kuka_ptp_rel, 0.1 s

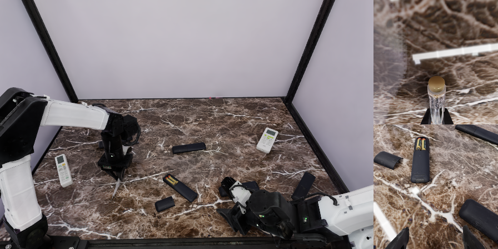R joints 80 72 13 21 23 16, 129 -125 55, 54 62 -58, 76 -65 0, 57. L joints -30 109 67 -59 5 -26, 235 241 19, -21 1 -98, -7 -100 0, 13. Camera -174 -20 663, 73 3 -68, 4 -100 -1

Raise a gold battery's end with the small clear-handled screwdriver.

R: GRIP(58.0)
L: PTP_REL {A1 0.02, A2 0.04, A3 0.06, A4 -0.04, A5 -0.01, A6 0.02}
L: GRIP(0.0)
